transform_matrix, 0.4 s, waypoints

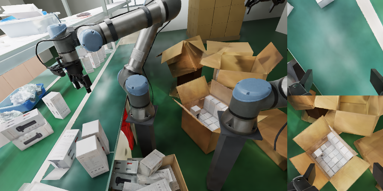R 367 -312 1174, 50 1 -87, -1 -100 -2, 87. L -79 526 947, -3 0 -100, 29 96 -1, 88. Camera -565 2 1326, 75 30 -59, 27 -95 -13
right matrix: 0.867 -0.008 0.498 0.367 -0.016 -1.000 0.011 -0.312 0.498 -0.017 -0.867 1.174; gripper: 0.087
left matrix: -0.956 0.293 -0.032 -0.079 0.293 0.956 0.004 0.526 0.032 -0.005 -0.999 0.947; gripper: 0.088

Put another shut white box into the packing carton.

left matrix: -0.972 -0.235 -0.013 -0.213 -0.235 0.972 -0.006 0.452 0.014 -0.003 -1.000 0.936
